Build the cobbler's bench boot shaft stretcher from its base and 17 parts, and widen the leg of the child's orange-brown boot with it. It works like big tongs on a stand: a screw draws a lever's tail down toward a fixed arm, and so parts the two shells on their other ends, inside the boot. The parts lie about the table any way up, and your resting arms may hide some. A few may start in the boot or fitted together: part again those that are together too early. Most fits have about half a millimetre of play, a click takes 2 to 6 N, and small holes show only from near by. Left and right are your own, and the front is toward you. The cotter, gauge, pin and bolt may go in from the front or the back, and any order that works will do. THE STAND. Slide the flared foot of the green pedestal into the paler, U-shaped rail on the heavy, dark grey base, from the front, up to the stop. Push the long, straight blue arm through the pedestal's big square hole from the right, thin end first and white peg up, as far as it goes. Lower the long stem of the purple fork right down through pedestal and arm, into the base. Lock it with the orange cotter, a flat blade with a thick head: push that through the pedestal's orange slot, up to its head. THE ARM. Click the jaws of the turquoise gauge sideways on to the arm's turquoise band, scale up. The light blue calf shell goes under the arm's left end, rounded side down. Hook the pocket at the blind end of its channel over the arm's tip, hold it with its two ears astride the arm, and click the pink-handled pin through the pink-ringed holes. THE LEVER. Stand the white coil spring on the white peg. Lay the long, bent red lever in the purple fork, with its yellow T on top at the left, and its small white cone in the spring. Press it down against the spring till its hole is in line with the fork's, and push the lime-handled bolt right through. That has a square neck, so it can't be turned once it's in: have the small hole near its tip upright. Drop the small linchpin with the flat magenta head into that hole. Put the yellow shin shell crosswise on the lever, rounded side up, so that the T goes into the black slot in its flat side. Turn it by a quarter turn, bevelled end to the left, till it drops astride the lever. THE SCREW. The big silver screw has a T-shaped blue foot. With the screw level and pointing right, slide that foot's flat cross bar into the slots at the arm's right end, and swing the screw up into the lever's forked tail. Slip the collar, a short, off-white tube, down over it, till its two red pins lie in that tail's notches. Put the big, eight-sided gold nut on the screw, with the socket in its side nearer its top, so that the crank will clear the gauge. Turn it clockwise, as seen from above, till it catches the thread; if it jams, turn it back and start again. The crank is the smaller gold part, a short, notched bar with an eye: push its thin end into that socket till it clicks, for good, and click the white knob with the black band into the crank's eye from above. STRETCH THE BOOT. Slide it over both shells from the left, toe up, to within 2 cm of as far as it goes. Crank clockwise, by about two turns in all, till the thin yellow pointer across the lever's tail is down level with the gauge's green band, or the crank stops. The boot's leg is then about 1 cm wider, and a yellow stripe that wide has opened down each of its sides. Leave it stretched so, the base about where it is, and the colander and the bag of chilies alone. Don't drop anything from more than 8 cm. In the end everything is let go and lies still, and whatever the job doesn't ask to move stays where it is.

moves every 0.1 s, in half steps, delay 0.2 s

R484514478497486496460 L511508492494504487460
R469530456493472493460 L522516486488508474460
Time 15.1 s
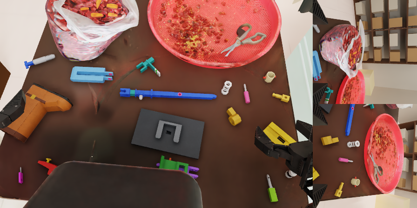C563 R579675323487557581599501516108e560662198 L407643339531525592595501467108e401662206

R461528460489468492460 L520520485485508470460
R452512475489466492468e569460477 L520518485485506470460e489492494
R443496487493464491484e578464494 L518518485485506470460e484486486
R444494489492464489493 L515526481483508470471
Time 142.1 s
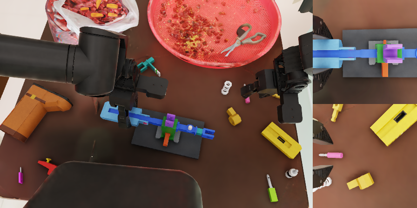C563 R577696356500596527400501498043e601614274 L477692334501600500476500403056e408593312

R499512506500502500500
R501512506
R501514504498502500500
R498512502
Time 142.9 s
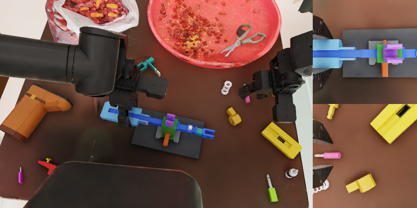C563 R578701358501597525400501500043e599614276 L477692334501600500476500403056e408593312

hold
R500512502
R501522504
R498524502
R498516500
R500512500
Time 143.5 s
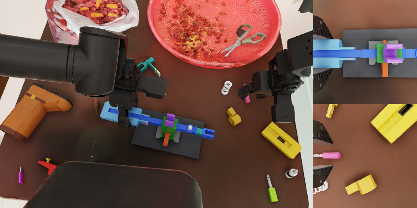C563 R578703359501597526400501500043e598615277 L477692334501600500476500403056e408593312

R500514502
R500516502
R498516502
R498514502
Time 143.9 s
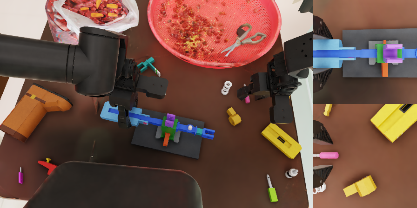C563 R578705359501597526400501500043e597616277 L477692334501600500476500403056e408593312

R498512500
R500508500
R500504500
hold
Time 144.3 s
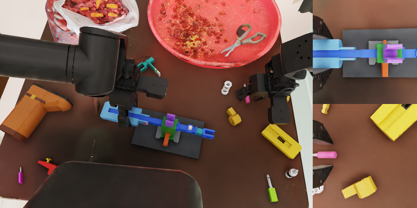C563 R577708360501597525400501500043e596616278 L477692334501600500476500403056e408593312

hold
hold
R500502500500500500463
R500502498500500500463
R500500498500500500472
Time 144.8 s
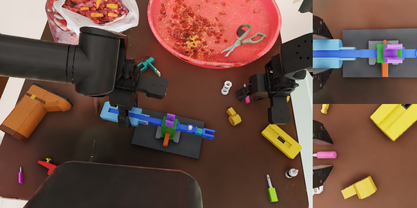C563 R577708360501597525400501500039e596617278 L477692334501600500476500403056e408593312

R500500500500500500490
R502500500500500500493
R502500500500500500493
R502500500500500500493
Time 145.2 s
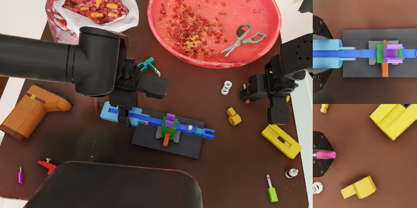C563 R577708360501597525400501500014e597616278 L477692334501600500476500403056e408593312

hold
R496454501
R490410500500498502490
R469388511504494512490
R455394511504490515490
R444402505503486520490
R437406498502484524490
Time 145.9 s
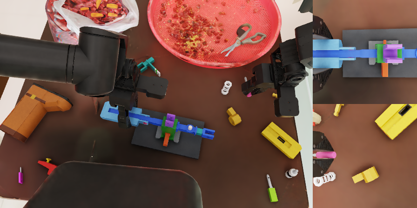C563 R574695359497597524400498498014e598612278 L477692334501600500476500403056e408593312

R437430488502486526490
R440452481502486526490e513478490
R454470479499488520490e511478490
R458476476499490516490
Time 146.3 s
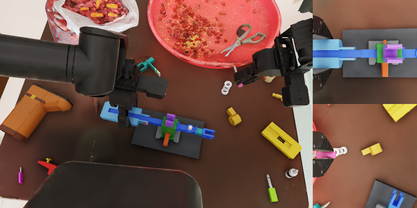C563 R560676357475594524403478486014e599606278 L477692334501600500476500403056e408593312

R446478468497488523490
R453484469497490521490
R453488469497494521490
R441486463496492523490
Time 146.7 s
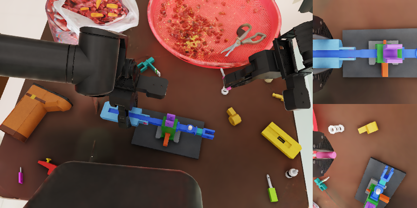C563 R549671351459589520409463479014e601605276 L477692334501600500476500403056e408593312

R445490462496492523490e514496484
R443492462496496523490e517496477
R449496459495500519490
R442496454493500519490
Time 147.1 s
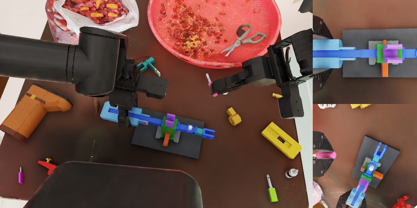C563 R538668344444581515418448476014e603606273 L477692334501600500476500403056e408593312

R465502469496500511490
R465504471498502511490
R450500463497506517490
R442500452493508519490
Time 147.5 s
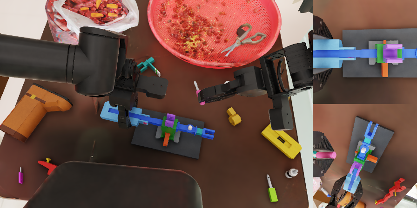C563 R528667337435575513425438479014e606607268 L477692334501600500476500403056e408593312

R466502467496504511490
R467508469495506509490
R450506463496512513490
R442510450494514515490
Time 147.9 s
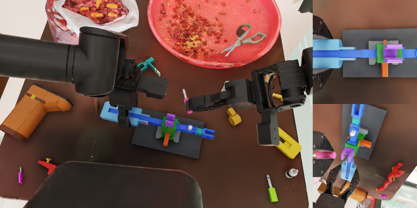C563 R519667331428568515431430484013e609609262 L477692334501600500476500403056e408593312

R464508465495508509490
R464514465495508509490
R452516465498516512490
R441522447496518513490
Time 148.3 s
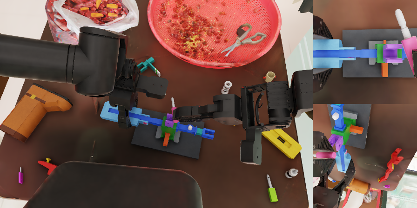C563 R510668324424562520436424492013e612611255 L477692334501600500476500403056e408593312

R464516461495510509490
R466522463497508507490
R459532470499516508490
R446538450496516511490
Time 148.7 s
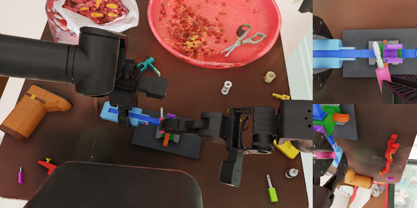C563 R501671318422556528441419499013e614612249 L477692334501600500476500403056e408593312

R466526465497508507490
R467528469497506507490
R466536479499510506490
R462540463497508507490
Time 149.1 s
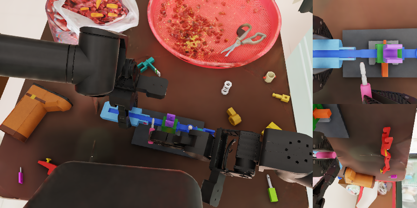C563 R494678313423553535445416505013e613616247 L477692334501600500476500403056e408593312

R469532472499508506490e488540490
R478520479499504504490e490530489
R485516494499504504490
R487514506500506502490
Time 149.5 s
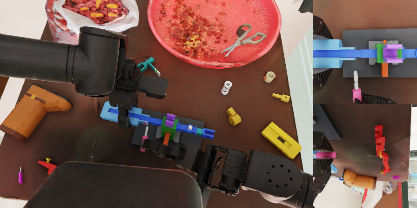C563 R488685308423550540448415508013e611623246 L477692334501600500476500403056e408593312

R489516506498506502490
R490514502
R492512503500502502490
R493510505500504502490
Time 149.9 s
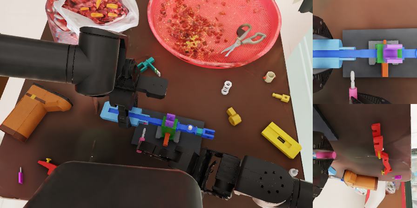C563 R486687309424549542450414510013e610626246 L477692334501600500476500403056e408593312

R492512503
R492512503500502502490
R494508503
R496504501
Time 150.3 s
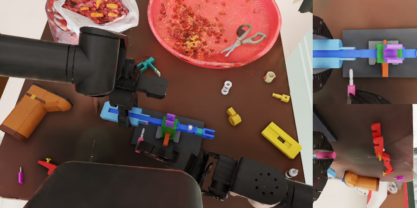C563 R485690310424548544451413511013e609629246 L477692334501600500476500403056e408593312

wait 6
R501498504
R504498510
R504496514
R504496515
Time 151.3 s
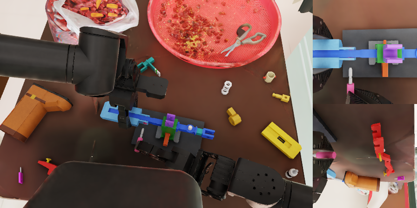C563 R484691310424548544452413512013e608630246 L477692334501600500476500403056e408593312

R504496512
R501496506
R501498504
hold
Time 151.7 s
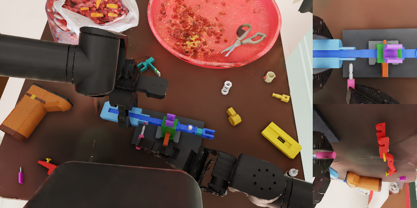C563 R485690312424548544452413512013e608630247 L477692334501600500476500403056e408593312

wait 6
R500498502
R501498506
R503500508
R504500510
R504500510
R502500510
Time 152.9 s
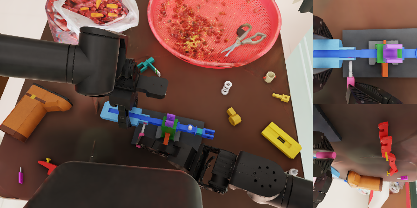C563 R485690314424548544452413512013e608629248 L477692334501600500476500403056e408593312

R502500510
R504500510
R504500512
R504500512
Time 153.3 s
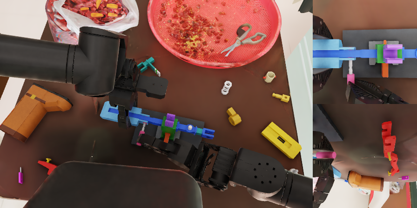C563 R486690315424548544452413512014e608629248 L477692334501600500476501403056e408593312

R506500515
R507500519
R507500517
R504500514
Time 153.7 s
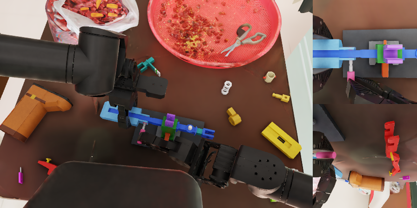C563 R486690317424548544452413512014e608629249 L477692334501600500476500403056e408593312

R504500515
R507500519
R507500519
R506500513
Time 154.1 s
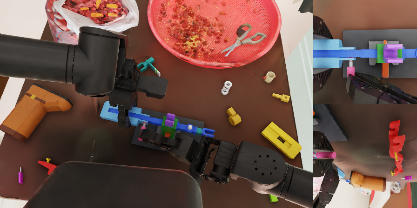C563 R487690319424548544452413512014e607629250 L477692334501600500476501403056e408593312

R506500511
R504500510
R504500510
R506500509
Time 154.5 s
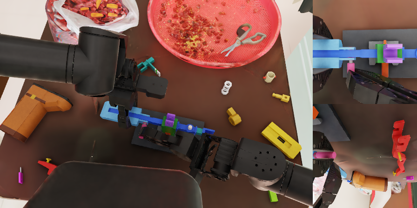C563 R487690321424548544452413512014e607629250 L477692334501600500476501403056e408593312

R506500511
R506500509
R506500511
R506498511
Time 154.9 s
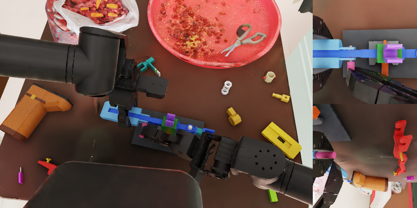C563 R487690321424548544452413512014e607629251 L477692334501600500476501403056e408593312

R506498509
R505500507
R503500508
R503500508
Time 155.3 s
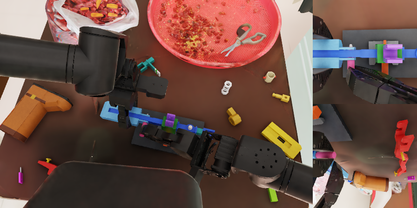C563 R487690322424548544452413512014e607629251 L477692334501600500476501403056e408593312

R505500505
R505500505
R503500506
R503500506
R503500504502502500514 L500500500500500500514
R500500502502502500512 L498500500500500500514
R534476483500502498509 L494460501500498498511
R562454456 L489418506501496496500
R558442469495498497500 L481426519504490489500
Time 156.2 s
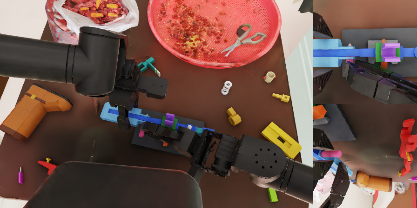C563 R489688323425548546452413511022e608628250 L477691333501600499476499403066e406593312

R536440486495498495500 L469460521505486483500
R526434496497498494500 L462478516503484481500
R524434500495496493500 L466482513503486481500
R523432504494496491500 L466488513503486481500
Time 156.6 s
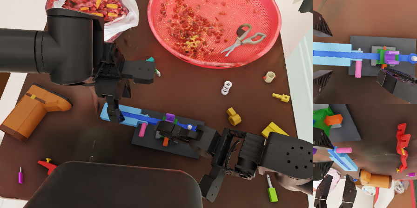C563 R500677320427551545449415514024e614615244 L472679336510599501483503401068e396588307

R522430511496498490500 L463492512501486482500
R527440516494496487500 L464492514501484482500
R536450525491494483500 L462492516503484481500
R539454532491496483500 L464492514501486484500e444530452
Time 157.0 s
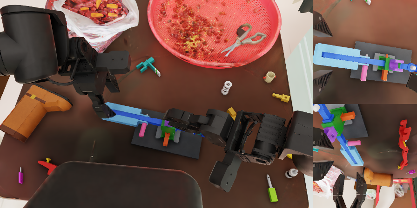C563 R505665322430557542444419518024e616608242 L467676338522597504492506400068e383591301

R540464536491494481500 L460492514501484482500e445532448
R543476542490492477500 L460492514503482477500
R534482537491494481500 L464494514501484484500
R534488537493494481500 L463494512501486484500
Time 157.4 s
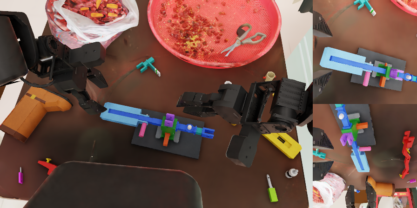C563 R516657329439572533431431523024e615606247 L459674341537593509505507400068e370597289

R543498542492490477500e473526559 L458490517503484479500
R532498535495492483500e476524550 L460496514501484484500
R528502536495492483500 L462496514501484484500
R540510538496490474500 L456492517503482479500
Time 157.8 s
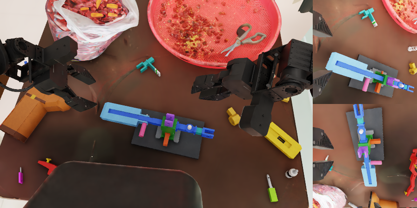C563 R525655337450583527420445523024e611609258 L452672343548587514516507402068e362600278

R530506534497492480500 L458496517501484484500
R532512533499492480500 L460496514499484484500
R542520538500488474500 L456494515501482480500
R533518531501490480500 L456500515502484486500
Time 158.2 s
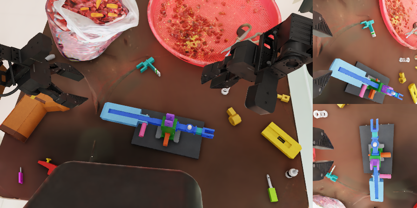C563 R532656344461589523412457521024e607611267 L446670346557580520526506404068e357602269

R531522530501492482500 L459502512500484486500
R541534532502490475500 L458496515501484482500
R535534529503492477500 L454500515499484484500
R532540523501494482500 L473504506499490494500
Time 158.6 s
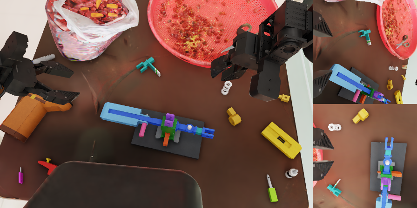C563 R542660353477595522405473514024e601610275 L439667349566570528537502407068e354603261

R536552523501492482500 L488506502
R536558521503492481500 L496506499
R531562515501494484500 L494504501
R528566510500494486500 L494504501
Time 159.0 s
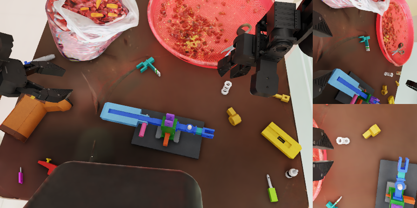C563 R551668359490597524401487510024e596611280 L435666350568567531542500409068e353603257

R524564508500494488500 L494504501
R512544502499496492500 L494504501
R504538499 L496504501
R504540501
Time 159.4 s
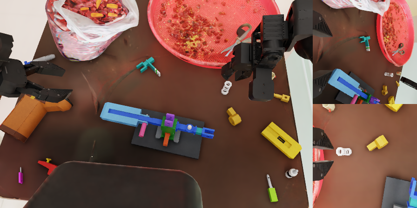C563 R557679363499597526400497508024e594613282 L435667350567567531542500409068e353603257

R504538499499496496500
R502530500
R498526498
R499524496
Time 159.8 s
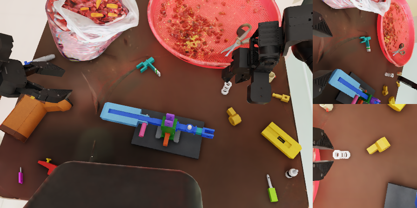C563 R558685365500596527400498507024e592615283 L434667350567567532542500409068e353603257

R497522496
R497520496
R499518496
R499518496497498496500
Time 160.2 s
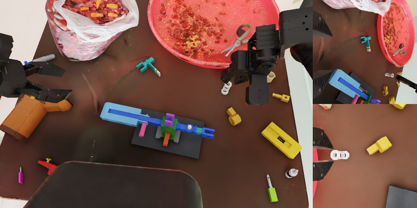C563 R559689366500596527400498507024e591616283 L434667350567567532542500409068e353603257

R499516494
R497512492
R497510492
R497508492
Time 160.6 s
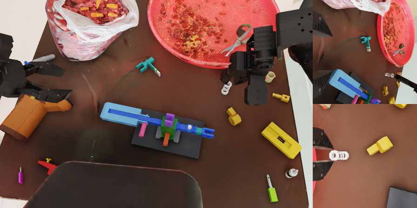C563 R559690366501596526400500507024e590616284 L434667350567567532542500409068e353603257

R497508492
R497508492
R497506494
R497504496
hold
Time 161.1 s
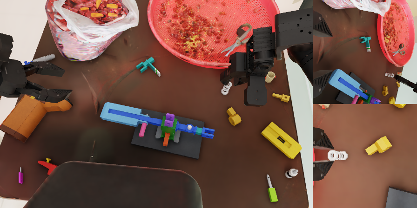C563 R559691366502597526400500507024e590617284 L434667350567567532542500409068e353603257

hold
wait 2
R500510502500498500530
R501518506500498500530
R503522506500500500523
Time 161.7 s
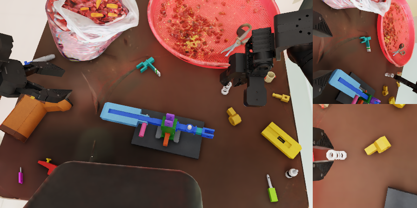C563 R559692365502597526400500506027e590617284 L434667350567567532542500409069e353603257

R501524506500500500509
R501522504
R501518504
R503514504
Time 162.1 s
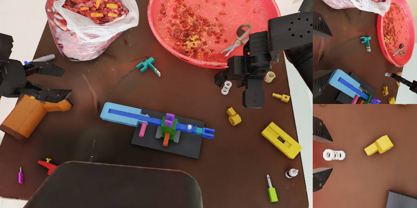C563 R559696367501597526400500504053e589618285 L434667350567567532542500409069e353603257

R502508502
R500508502
R501510504
R501514504
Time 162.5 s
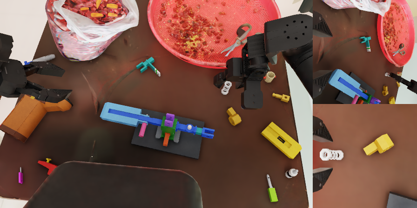C563 R559699367501597526400500504054e588619285 L434667350567567532542500409069e353603257

R503512504
R502506502
hold
hold
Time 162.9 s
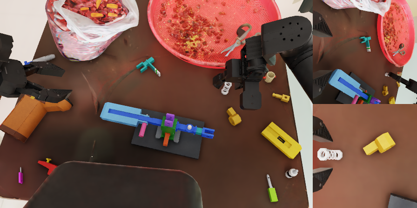C563 R559701368501597526400500504054e587619286 L434667350567567532542500409069e353603257

hold
R500500502500502500460
R500500502500500500460
R500500500500500500468
R502498500500500500486
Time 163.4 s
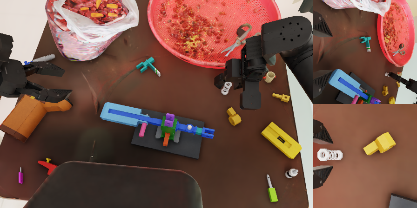C563 R559701368501597526400500505036e587619286 L434667350567567532542500409069e353603257

R500498500500500500489
R500498500500500500489
R500498502500500500489
hold
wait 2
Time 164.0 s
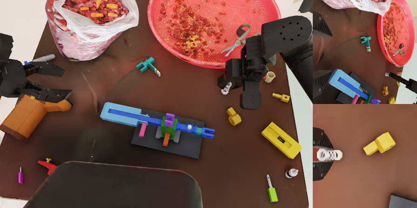C563 R559701368501597526400500505024e587619286 L434667350567567532542500409069e353603257

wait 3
R495460493
R490420485500502500490
R478424477502504502490
R466452463502506502490
R462472451
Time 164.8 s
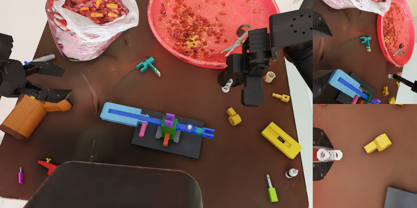C563 R557691365502597525400500506024e589617284 L434667350567567532542500409069e353603257

R462474449500504500490
R462472449500506500490
R460474450500504500490
R460474450500504500490
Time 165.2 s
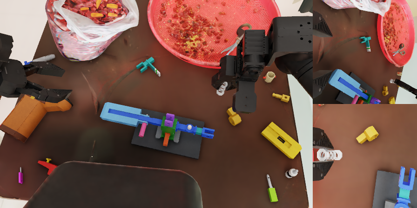C563 R549684356503597526401500511024e595618279 L434667350567567532542500409069e353603257

R459474448500506500490
R462474449500506500490
R460474450498504500490e513484492
R459472448498504500490e514476496
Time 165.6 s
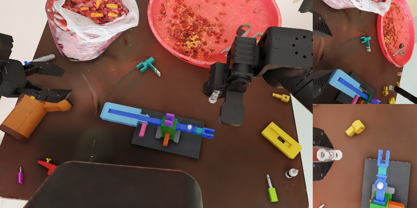C563 R541678346504597525401500515024e598619275 L434667350567567532542500409069e353603257

R464470451502504498490
R462472451502504498490
R465476455500504500490
R467480461e503476506
